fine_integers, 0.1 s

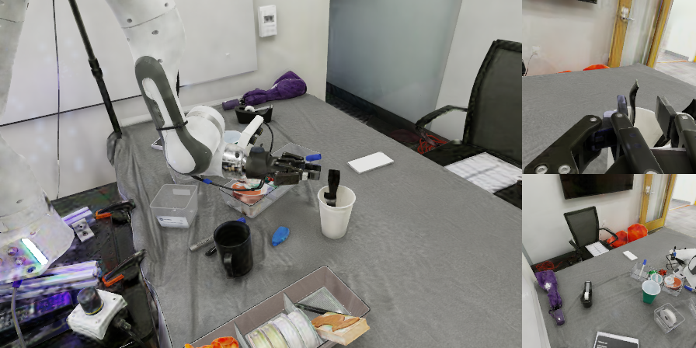R 625 -188 164, 77 -63 -6, -62 -77 13, 34. Camera 244 -727 617, 34 75 -57, 89 -45 -6
62500,-18794,16428,18883,-5353,16931,3391

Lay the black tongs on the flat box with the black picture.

64696,-20637,15470,19187,-5577,16825,3448
